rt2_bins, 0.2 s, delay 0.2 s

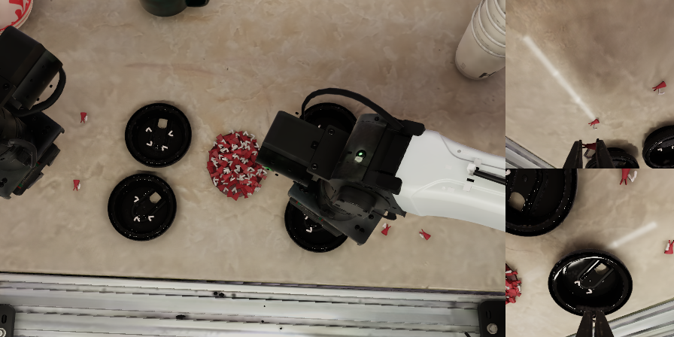R 145 -100 67, 0 4 -100, -59 -81 -3, 5. L 206 261 70, 2 -4 -100, 80 -60 4, 13. Camera 1 6 860, 24 -2 -97, -1 -100 1

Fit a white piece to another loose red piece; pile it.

0 144 132 131 148 115 143 248 138 106 128 121 101 71 230
